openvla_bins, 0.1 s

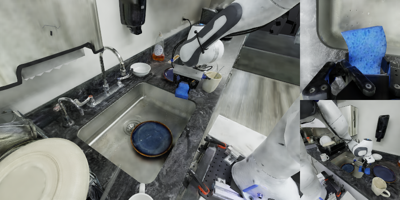R 190 -57 836, -8 75 66, -89 -35 29, 64. Camera 533, 5 -76 -65

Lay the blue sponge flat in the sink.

117 131 125 127 139 138 70
